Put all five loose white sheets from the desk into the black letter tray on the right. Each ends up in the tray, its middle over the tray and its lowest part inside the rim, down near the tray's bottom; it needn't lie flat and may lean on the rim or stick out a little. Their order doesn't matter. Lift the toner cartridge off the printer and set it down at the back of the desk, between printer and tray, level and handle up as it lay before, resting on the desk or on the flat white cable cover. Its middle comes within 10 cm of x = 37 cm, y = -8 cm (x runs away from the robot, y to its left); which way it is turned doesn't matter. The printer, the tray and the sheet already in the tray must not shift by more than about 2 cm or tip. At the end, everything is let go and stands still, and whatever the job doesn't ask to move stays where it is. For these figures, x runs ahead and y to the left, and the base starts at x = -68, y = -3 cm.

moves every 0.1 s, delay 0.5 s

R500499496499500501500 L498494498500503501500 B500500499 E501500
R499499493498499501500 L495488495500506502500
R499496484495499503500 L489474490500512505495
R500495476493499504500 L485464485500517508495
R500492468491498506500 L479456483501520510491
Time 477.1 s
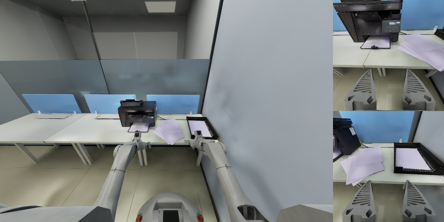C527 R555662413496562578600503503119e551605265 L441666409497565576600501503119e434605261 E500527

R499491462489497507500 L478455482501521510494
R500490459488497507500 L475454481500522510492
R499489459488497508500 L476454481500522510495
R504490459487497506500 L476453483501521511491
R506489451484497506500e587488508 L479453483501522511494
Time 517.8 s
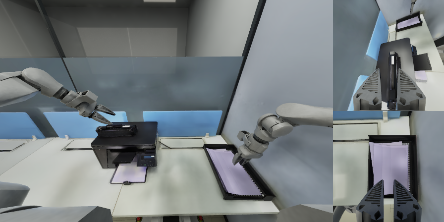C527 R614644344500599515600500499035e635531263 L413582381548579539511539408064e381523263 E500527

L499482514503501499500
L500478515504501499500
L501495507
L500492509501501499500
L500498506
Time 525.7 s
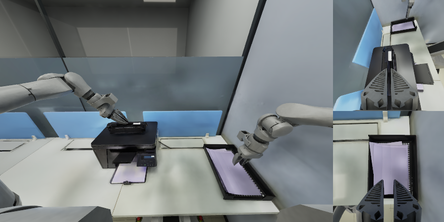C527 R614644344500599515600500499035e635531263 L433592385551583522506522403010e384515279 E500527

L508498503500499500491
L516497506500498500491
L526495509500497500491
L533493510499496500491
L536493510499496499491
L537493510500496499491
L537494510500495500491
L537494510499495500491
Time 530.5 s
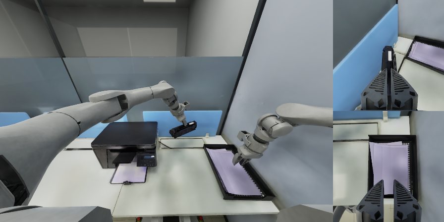C527 R614644344500599515600500499035e635531263 L541618412539585536549513414010e449524327 E500527

L503533500
L502538498
L503536497
L502534497
L501531497
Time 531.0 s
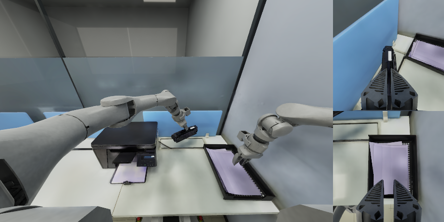C527 R614644344500599515600500499035e635531263 L545630414541585533550509414010e457528326 E500527

L501525497
L501520497
L501517497
L500515497
L500513497
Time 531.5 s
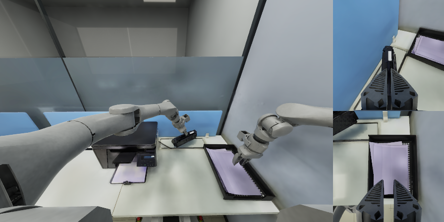C527 R614644344500599515600500499035e635531263 L545645415541585533550510414010e462535325 E500527

L500511497
L500509498
L500509498
L500508498
L501508497
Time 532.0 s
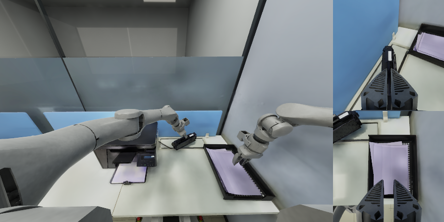C527 R614644344500599515600500499035e635531263 L545652415542585533550509414010e467539324 E500527

L500508497
L500506497
L500504498
L500503498
L500503498
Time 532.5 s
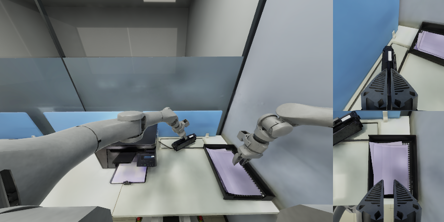C527 R614644344500599515600500499035e635531263 L546655415542585533550509414010e469541323 E500527

L499503498
L500502498
hold
L500503499
L500505500
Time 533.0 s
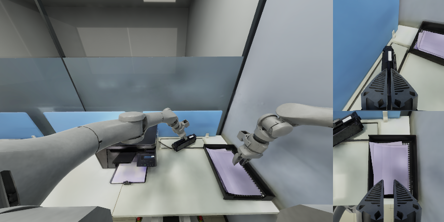C527 R614644344500599515600500499035e635531263 L546656415542585533550509414010e470541323 E500527

L500505500
L500505500
L500505500
L500506500
L501504500
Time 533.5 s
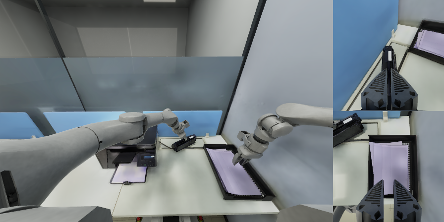C527 R614644344500599515600500499035e635531263 L545658414541585533550509414010e471542322 E500527

L500505499
L500500500
L500500500
hold
hold
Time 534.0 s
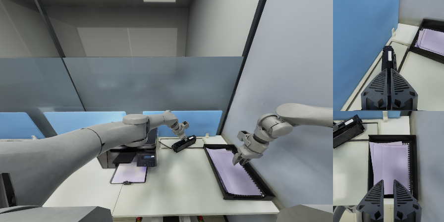C527 R614644344500599515600500499035e635531263 L546660415542585533550509414010e474543321 E500527

hold
L500501500500500500523e493501503
L500501500500500500523e495501502
L498499495499500500520
L497490497499500500505
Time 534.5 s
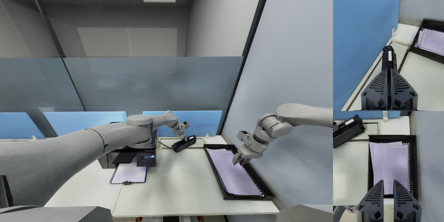C527 R614644344500599515600500499035e635531263 L546660415542585533550509414010e477543320 E500527

L491474500500500500505e459487515
L490461501e456482514
L483452500502499501517
L479450497503499500516
L481461499503500500514
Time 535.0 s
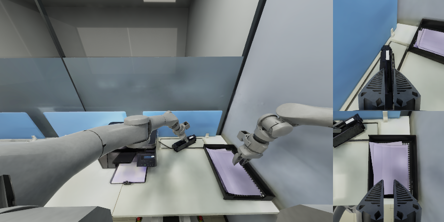C527 R614644344500599515600500499035e635531263 L547660413542585532549509413031e473543321 E500527

L485471505503499500507
L494480510503499500500
L498485511
L500487512
L500488511
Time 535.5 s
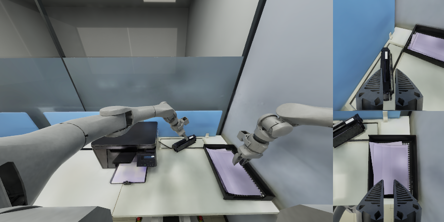C527 R614644344500599515600500499035e635531263 L541645407542586531548508413048e452537326 E500527

L500489511
L500489511
L500493508
L500496504
L500498502
hold
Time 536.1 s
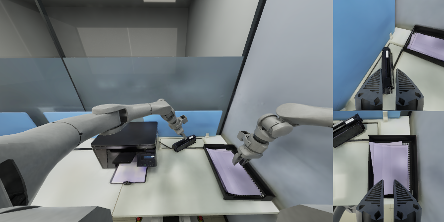C527 R614644344500599515600500499035e635531263 L539641406541586531549508413052e447535326 E500527

hold
hold
hold
hold
hold
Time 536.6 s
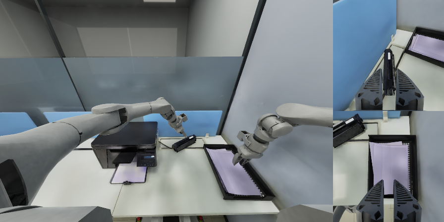C527 R614644344500599515600500499035e635531263 L539639409541585533549510413052e447535326 E500527

hold
hold
hold
hold
hold
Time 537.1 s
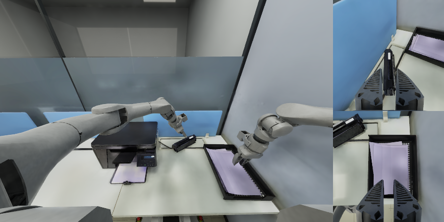C527 R614644344500599515600500499035e635531263 L539639409541585533549510413052e447535326 E500527

hold
hold
hold
hold
hold
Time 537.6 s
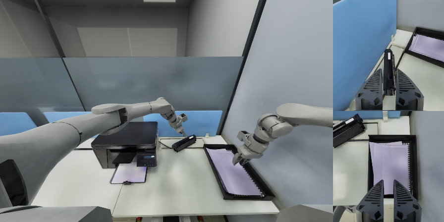C527 R614644344500599515600500499035e635531263 L539639409541585533549510413052e447535326 E500527

done
